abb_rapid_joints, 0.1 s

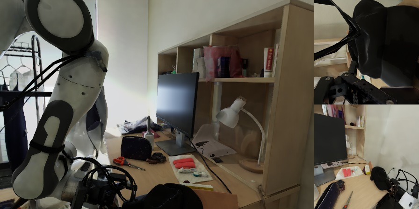R joints -23 38 29 -160 -148 86 83, 436 -39 57, 84 -45 -31, -27 14 -95, 88. Camera 229 -493 460, 54 83 -14, 84 -54 2
MoveAbsJ [-22.8,38.1,29.4,-159.8,-148.0,86.1,83.5], vmax, fine, tool0;
g_MoveTo 87.8;

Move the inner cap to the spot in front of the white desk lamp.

MoveAbsJ [-22.8,35.7,28.8,-159.4,-148.2,90.3,83.7], vmax, fine, tool0;
g_MoveTo 47.4;
